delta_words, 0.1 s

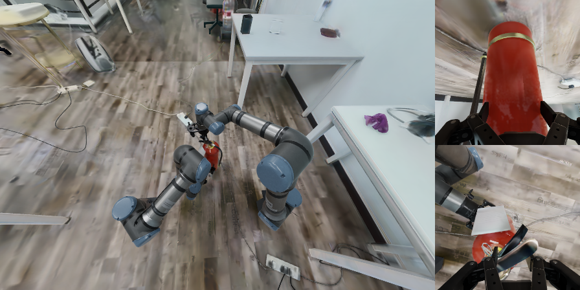R -70 817 533, 0 100 0, -35 0 94, 51. L -40 1097 465, 28 50 82, -94 -1 33, 88. Camera 1287, 3 86 52, 100 -3 0

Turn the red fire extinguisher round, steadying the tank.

R left 2 up 1 near 9 ccw 9 close 1 L right 8 up 3 near 1 ccw 9
